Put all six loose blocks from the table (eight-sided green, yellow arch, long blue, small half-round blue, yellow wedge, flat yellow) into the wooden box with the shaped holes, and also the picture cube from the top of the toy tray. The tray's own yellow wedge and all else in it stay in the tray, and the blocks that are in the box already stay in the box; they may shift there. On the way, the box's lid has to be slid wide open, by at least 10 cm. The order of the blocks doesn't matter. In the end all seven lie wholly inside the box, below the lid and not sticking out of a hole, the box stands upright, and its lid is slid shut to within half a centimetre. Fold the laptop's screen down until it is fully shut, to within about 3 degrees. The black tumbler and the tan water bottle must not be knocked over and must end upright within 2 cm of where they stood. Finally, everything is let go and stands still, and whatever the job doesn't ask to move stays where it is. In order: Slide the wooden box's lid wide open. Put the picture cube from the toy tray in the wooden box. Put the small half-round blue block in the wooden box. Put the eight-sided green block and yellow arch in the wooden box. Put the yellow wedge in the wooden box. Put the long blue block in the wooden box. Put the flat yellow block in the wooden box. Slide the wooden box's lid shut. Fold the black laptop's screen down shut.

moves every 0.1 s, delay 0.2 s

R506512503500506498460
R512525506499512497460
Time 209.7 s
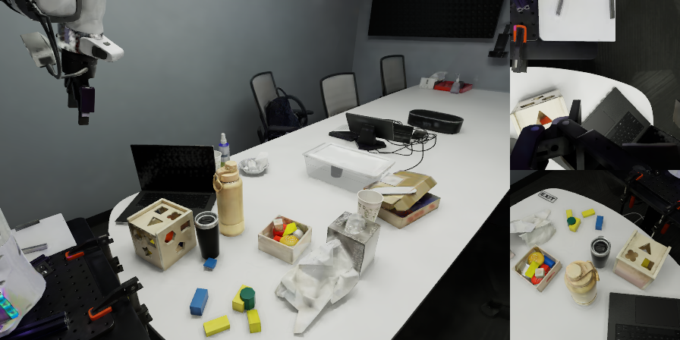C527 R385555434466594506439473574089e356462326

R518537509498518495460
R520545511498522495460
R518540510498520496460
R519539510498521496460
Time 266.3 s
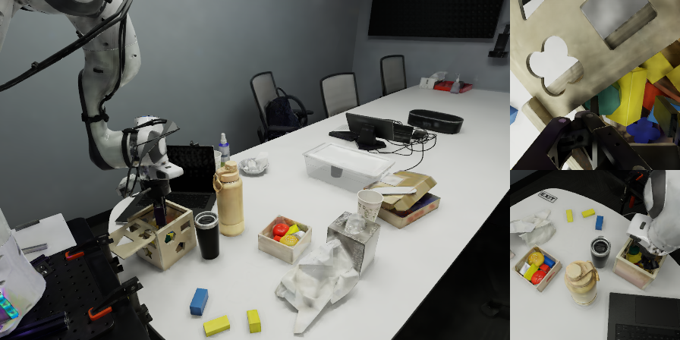C527 R426647436505597475472525593058e411481399

R495438517
R502427511502494501500
R511423503503487501500
R523438486504483502500
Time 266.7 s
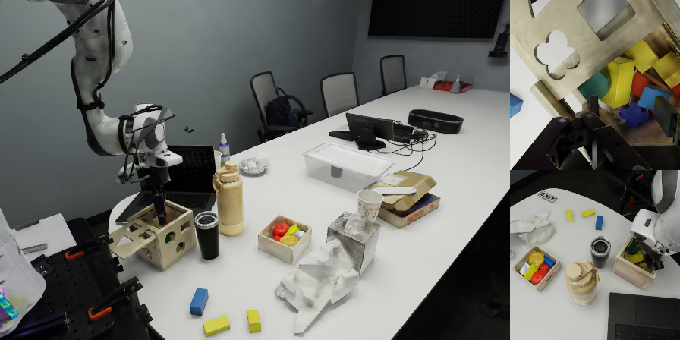C527 R426637441506597475472526592058e407476394

R530454474504483502500
R533469467503483502500
R522483474502488502500
R522492476503488502500
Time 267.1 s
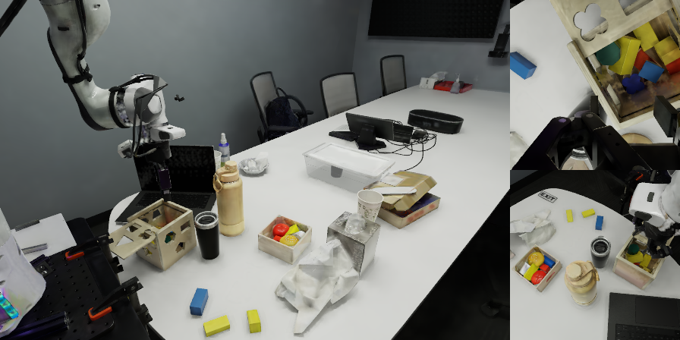C527 R432618439509597479457523587058e400466382

R524499477505486502500
R530502474506484502500
R526503479505488501500
R528506477505487501500
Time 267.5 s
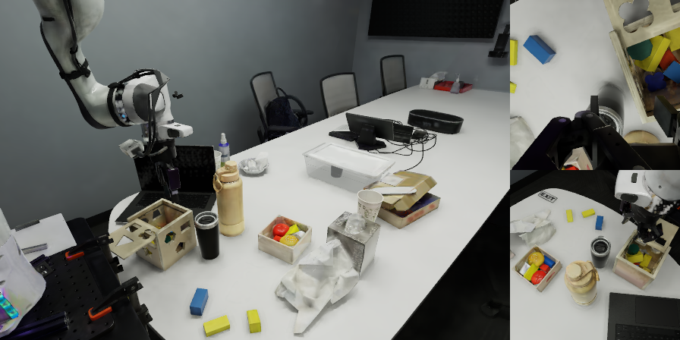C527 R439615431509598480445521581058e399463375

R529509477505485501500
R533512473505483501500
R527511479504487500500
R527515479504487501500
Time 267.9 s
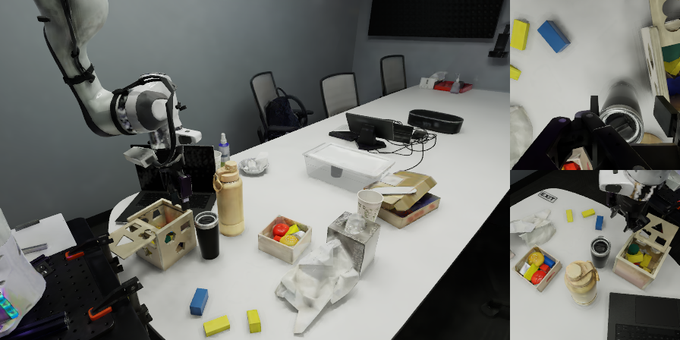C527 R447617423509598484434518573058e401462372

R526519479505485501500
R530523476505483502500
R524521481505487502500
R525523481504487502500
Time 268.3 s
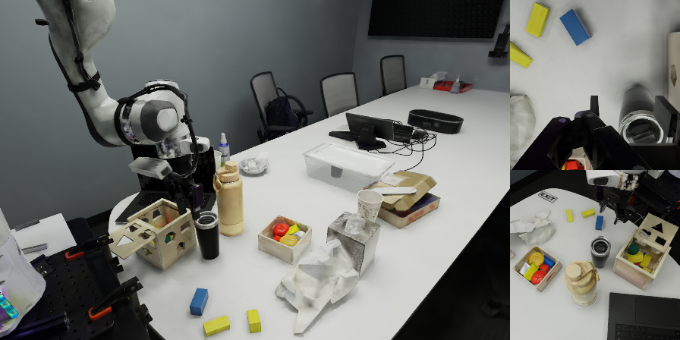C527 R455619415511599487424517563058e404463370

R526525481504485502500
R530528478504483502500
R527523484504487502500
R529526483505487502500
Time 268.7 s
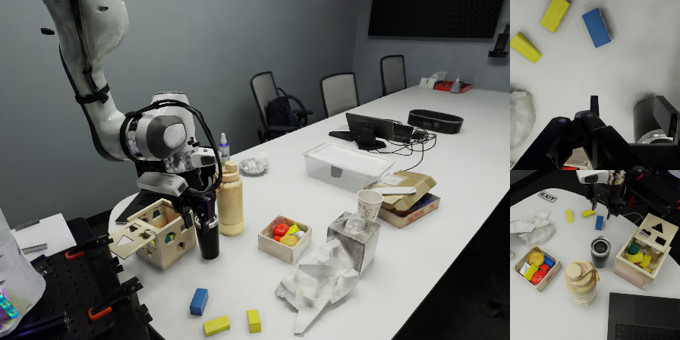C527 R461624407510599490416514552058e410465369

R531528483505485502500
R534530479505483502500
R529526484504487502500
R529528483504487502500
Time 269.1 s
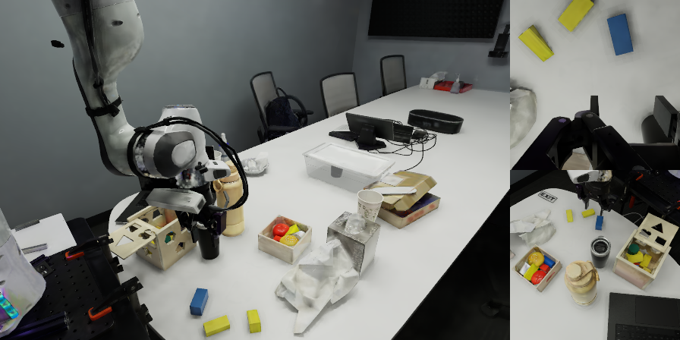C527 R467630399508599492409511540058e418469367

R530529483504485502500e536526489
R533532481505483502500e538529484
R527527487505487501500
R529528484505488501500
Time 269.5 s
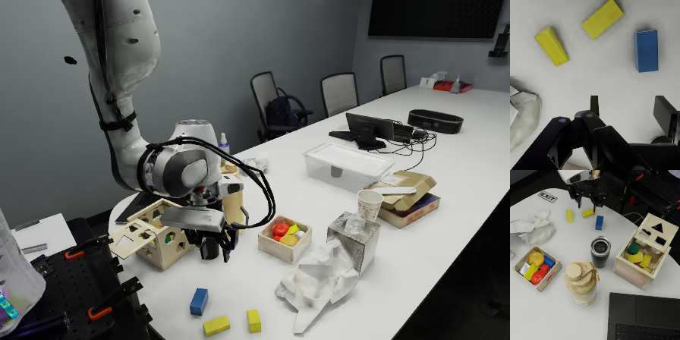C527 R474635392506600494404508526058e425474364

R530530483505486502500
R533531480504484502500
R528527487505488502500
R528528486504488502500
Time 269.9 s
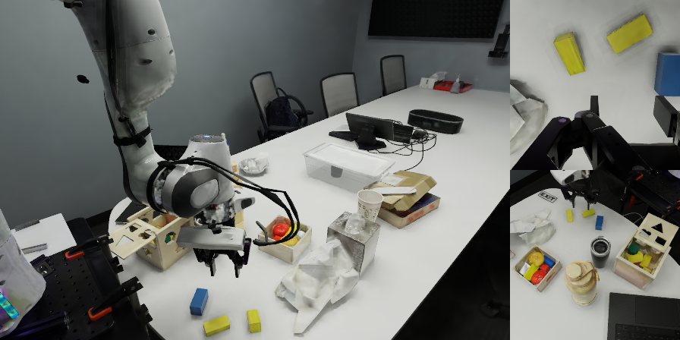C527 R480641384504600495401505513058e432479360

R527527487504487502500
R527525487503487502500
R525523487503489501500
R522521490502491501500
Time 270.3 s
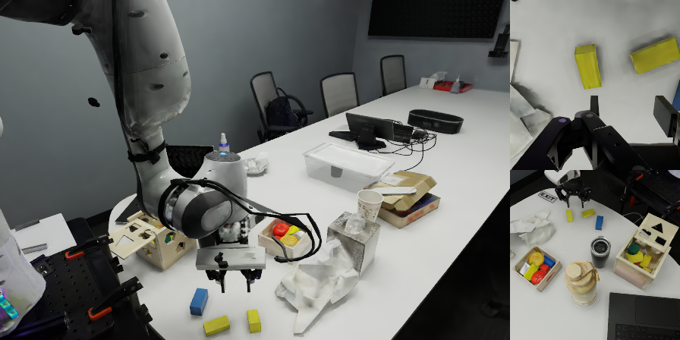C527 R487647378502600498400502500058e438485353

R518518493502493501500
R516516497502494501500
R515514498503495501500
R514513498503495500500
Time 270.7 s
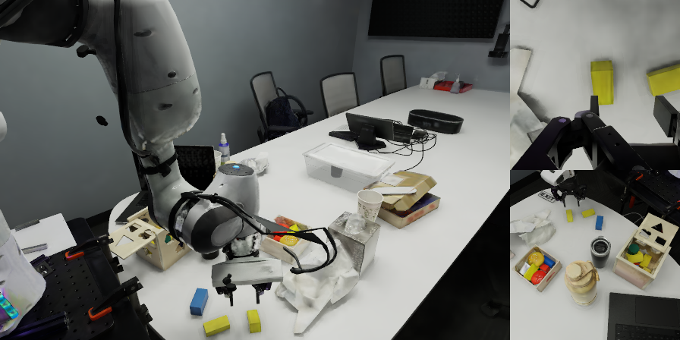C527 R491651373501600498400501491058e442489348

R513512498503496500500
R512512497502496500500
R512512498502496500500
R510511500502497500500
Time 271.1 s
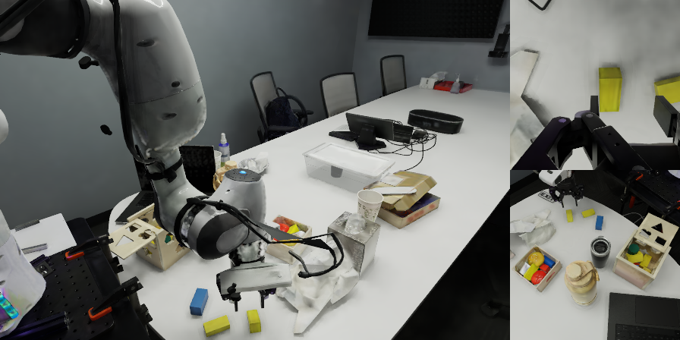C527 R494653371500600498401500486058e443491346

R508509502
R507508503
R506507503
R506507503
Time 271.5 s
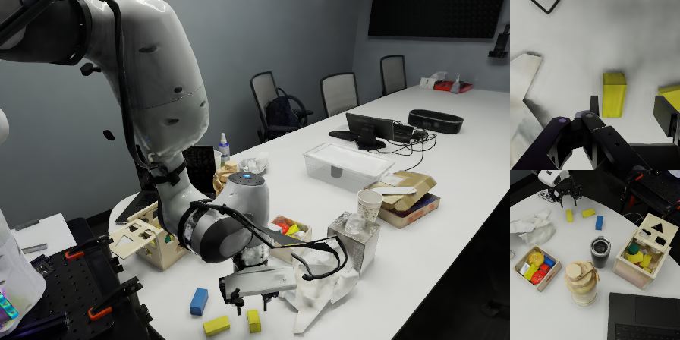C527 R495654370500600498401500483058e444493345

R505507503
R505506502
R503505502
R502503501
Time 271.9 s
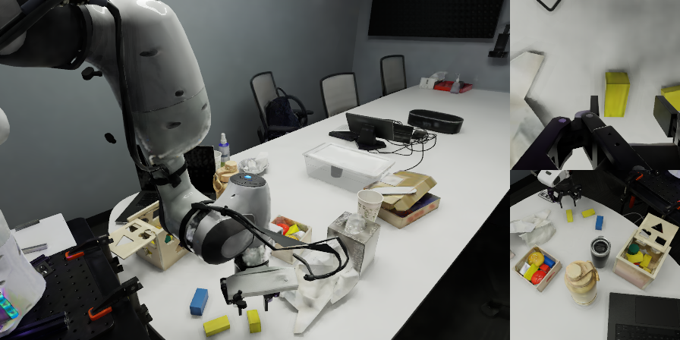C527 R496655371500600499401500483058e444494344

hold
hold
R500498501
R499498501
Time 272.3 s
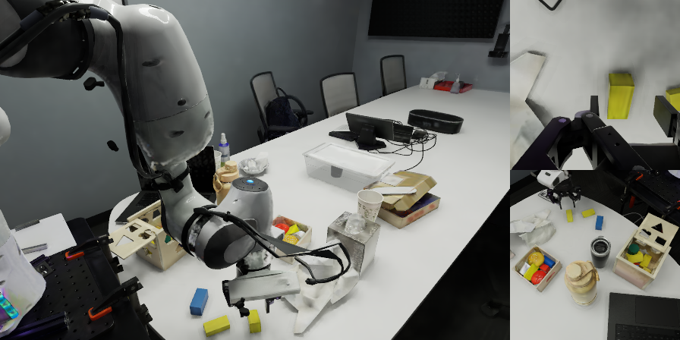C527 R497656371500600500401500483058e445495342

hold
hold
hold
hold
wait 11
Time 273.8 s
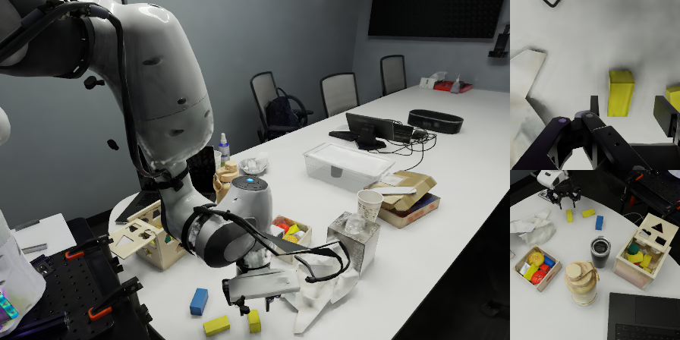C527 R497656371500600500402500483058e445495342

hold
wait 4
R501512500
R500523500
R500533501
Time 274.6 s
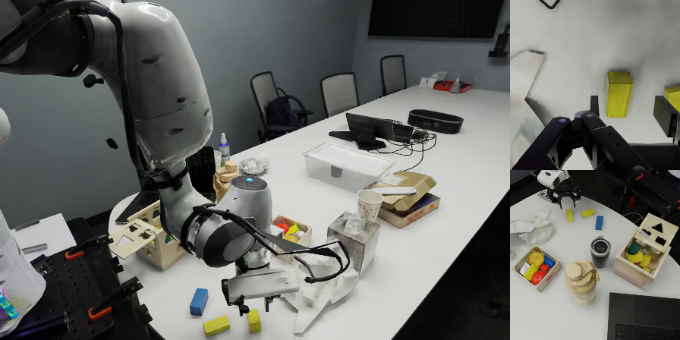C527 R496656371500600500401500483058e445495343

R501542503501499500500
R504536504501499500492
R507528504501499500492
R508518503501499499489
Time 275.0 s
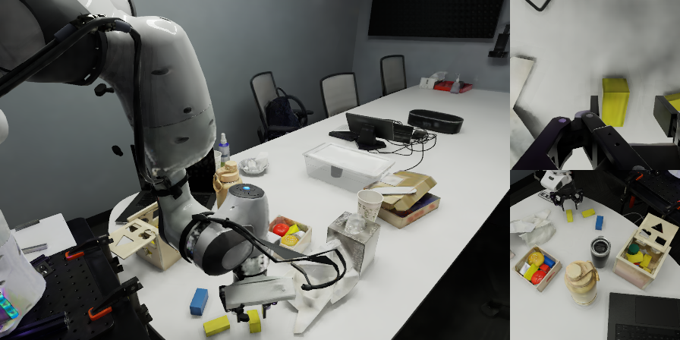C527 R494661370500600499401499483056e447498345

R509512502501499499494
R507509502501499499489
R506509502501499499493
R504509502501500500460
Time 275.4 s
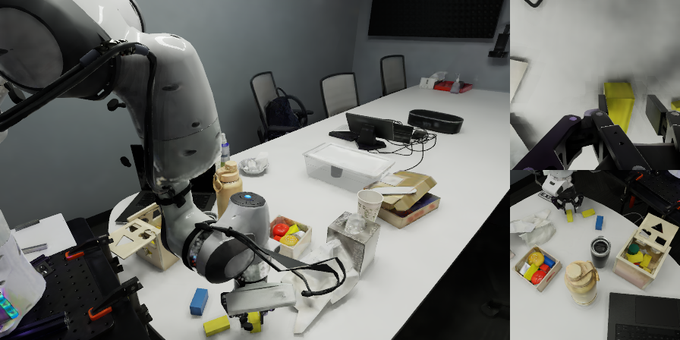C527 R495665370500600499402499483043e449502346

R503508502501500500464
R501505501501500500467
R500504501501500500473
R499491501501500500474
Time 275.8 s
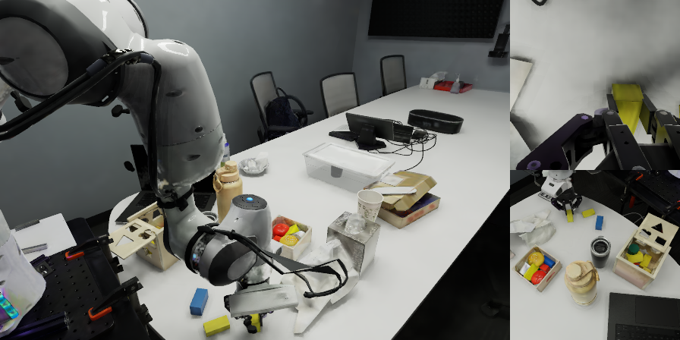C527 R496666371500600499402500482027e450503346

R499479502501500500474
R489461509
R478444516
R461433523
R448429528498499501490
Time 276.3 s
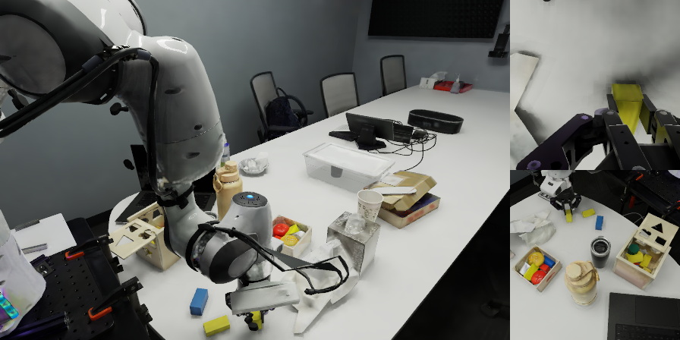C527 R497664373501600500402501482027e449501346

R453444518
R448448519496497500490
R445450521495496498490
R445454524495495497490
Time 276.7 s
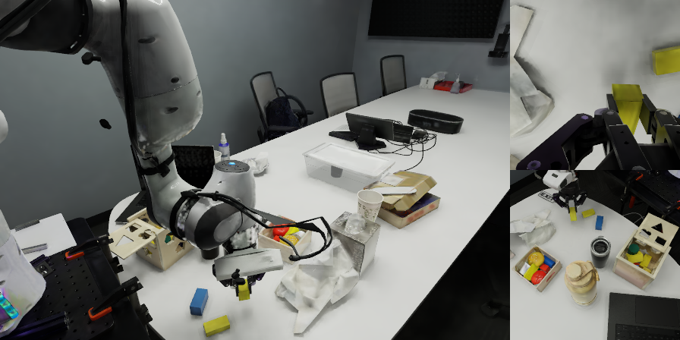C527 R489649382502600502402503481027e441489348

R448455524496495496490
R453458521496496495490
R465466510497497496490e459466519
R467469509497497496490
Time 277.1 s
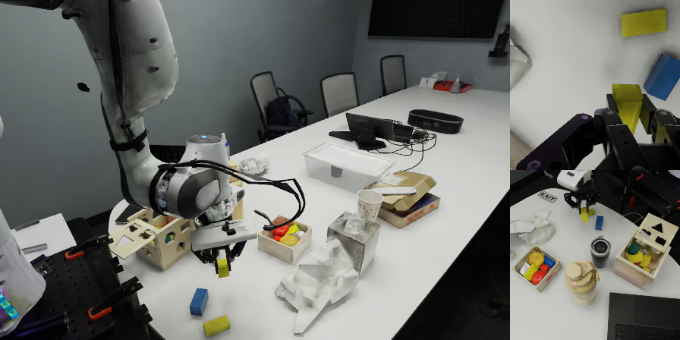C527 R476640392504600500403504476027e433479356

R466470511498497496490
R462469516498497495490
R468474512498497496490
R468474513498497496490
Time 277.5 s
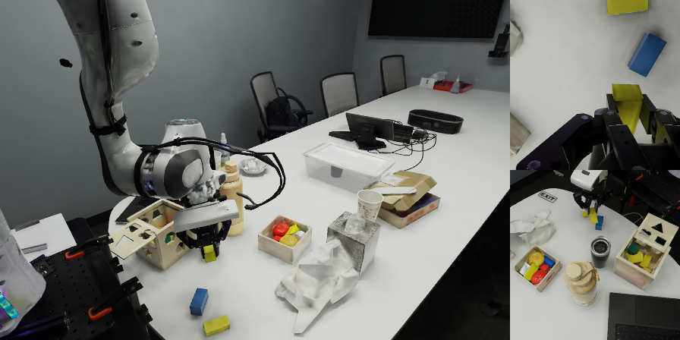C527 R467634398508600499404507472027e424472361

R467474515498497495490
R464473517497497495490
R470476511497497496490
R470477512497497495490
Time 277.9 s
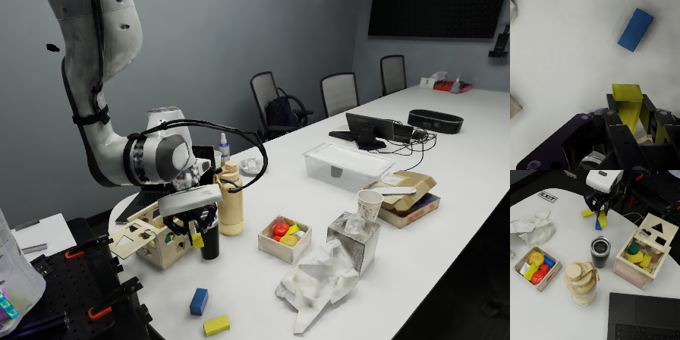C527 R459629405511599499406510468027e417468365

R469478513496497495490
R465478517495497494490
R471481511495498495490
R471482513495497494490
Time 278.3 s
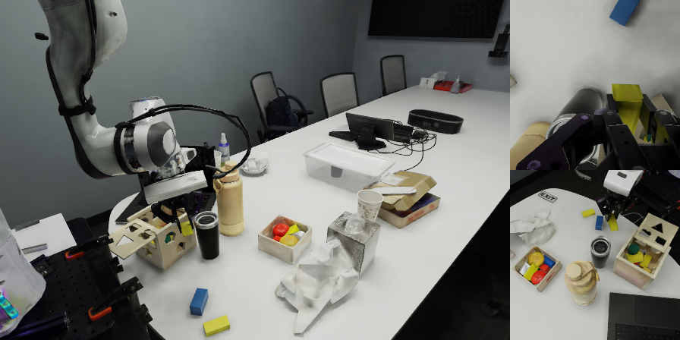C527 R450625413514599501407513465027e411465367

R471483514496497494490
R469484518496497494490
R475486512496497494490
R476489513496497494490
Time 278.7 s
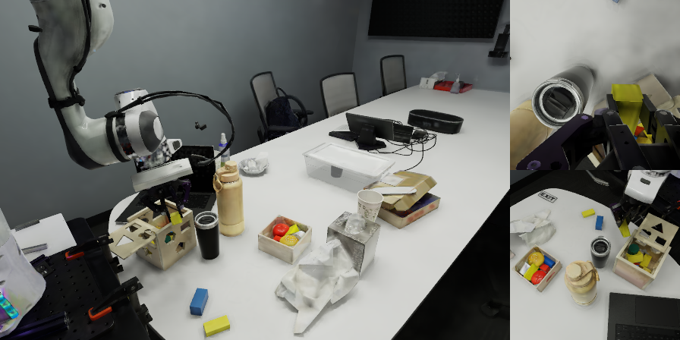C527 R441622421516599501409515462027e405463370

R476492516496498494490
R474495521496497493490
R481495517496498494490
R486506519496499495490
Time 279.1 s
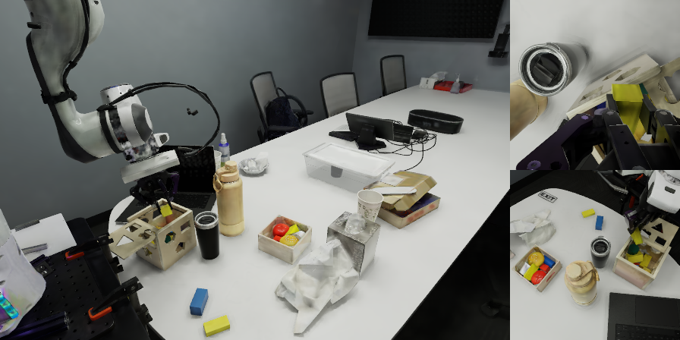C527 R433621429519598501411518459027e402463372

R491517520496500496490
R493524521497500497490
R501535516497500498490
R509541510497500498490
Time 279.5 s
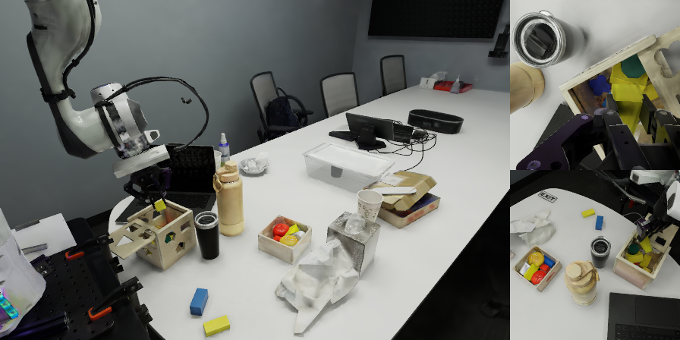C527 R427622436523597501412521457027e401464376

R512533504497501498490
R515532501497501499490
R514527501497501498490
R514524501498500498490
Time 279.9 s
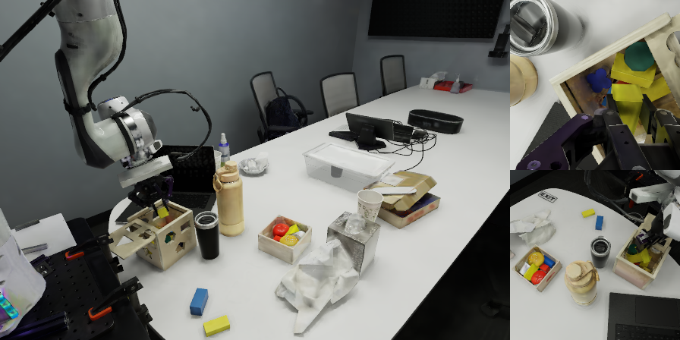C527 R427632440523597500412520457027e409471384

R512520500498500497490
R510516500498500497490
R509513500498500497490
R508510500498500497490
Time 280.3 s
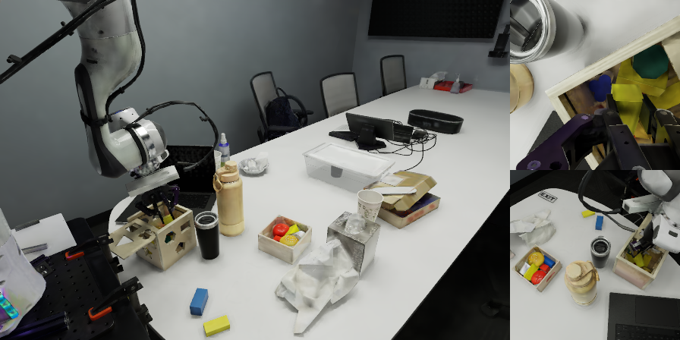C527 R430639440522598499412520457027e415477389

R509508499498500497490
R509507499498500497490
R509507498498500497490
R508506498498500497490
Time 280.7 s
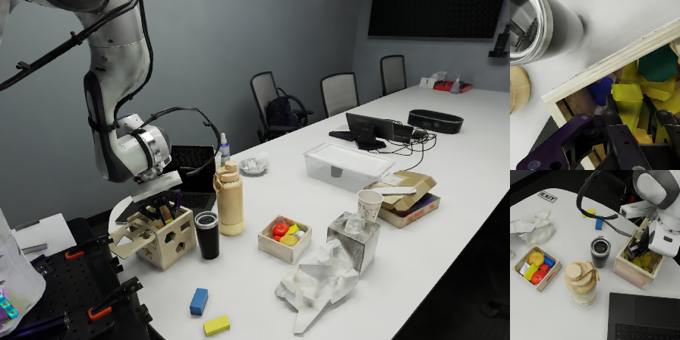C527 R431643441522598499412519457027e418480392

R506503498498500497490
R505500498499500497490
R505498498499500497490
R505497497499500497490
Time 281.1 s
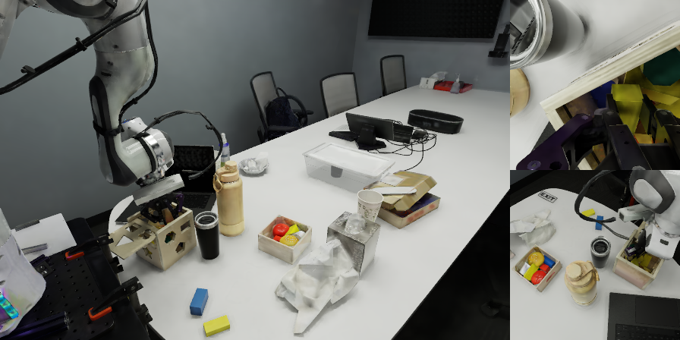C527 R432646441522598499412519457027e419482393

R505496497498500497490
R504496497498500497490
R503496498
R501496499
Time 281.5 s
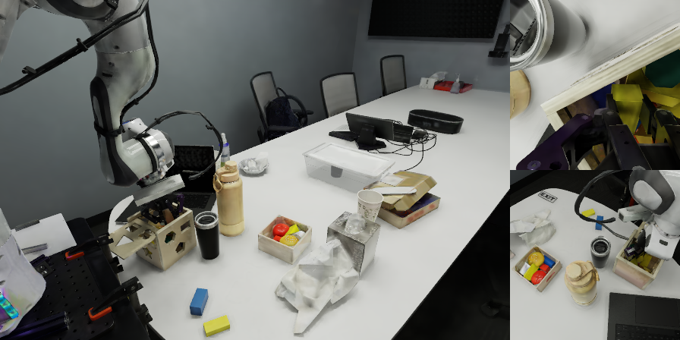C527 R433646441523597498412520457027e419483393

R501496499
R501496499
R501496498
R500497498
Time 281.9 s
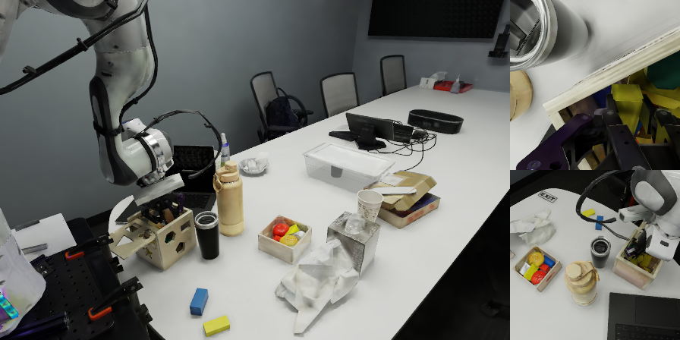C527 R433646441525597498413521456027e419482393

R499498497
R498499497
R498500498
R498501498
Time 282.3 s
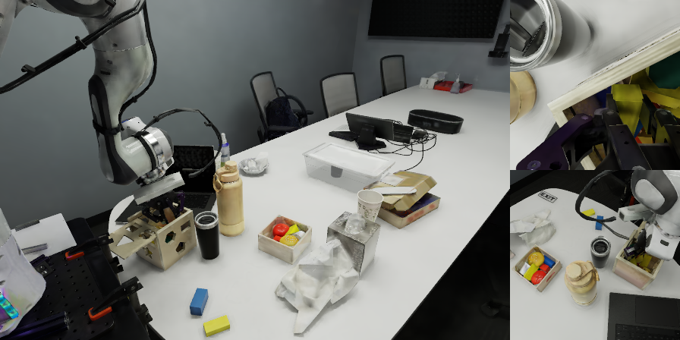C527 R434645441525597498412522457027e418482393

R499501499
hold
hold
hold
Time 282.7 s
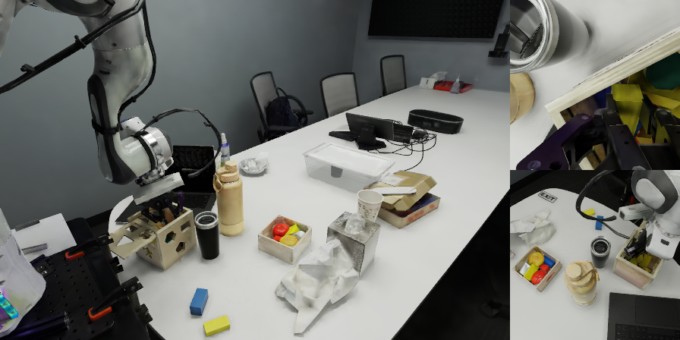C527 R433645441525597497412521457027e418481393

R500500500500499501514
R500500500500499501509
R500500500500499501509
hold
R496488500
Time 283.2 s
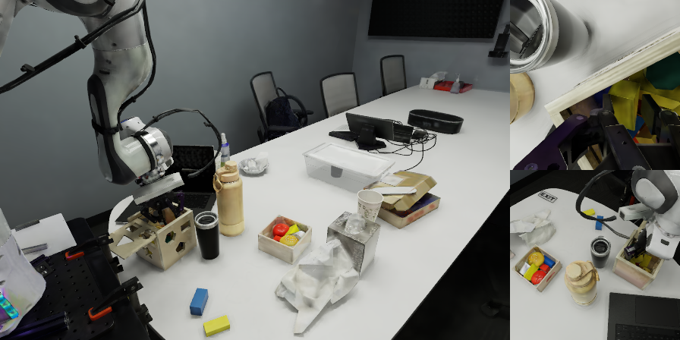C527 R433645441525597497412521457035e418481393

R492476500
R483455497
R475439494
R479435475501503500521
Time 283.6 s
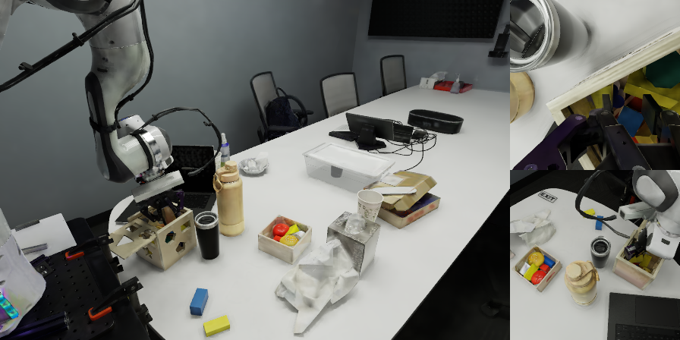C527 R432642441524597497412520457036e416479391

R487436454499506500521
R502456442498510501517
R511474439498512502508
R516489444498514503500
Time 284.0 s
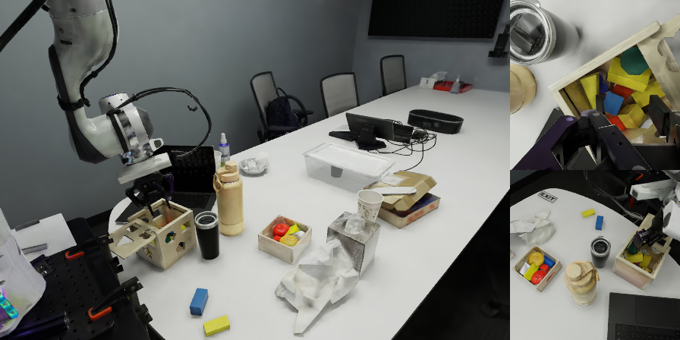C527 R427627436522597495410518460052e406468381

R512497462500511503500
R515507470500511504500
R518513474501511504500
R522519472501513505500
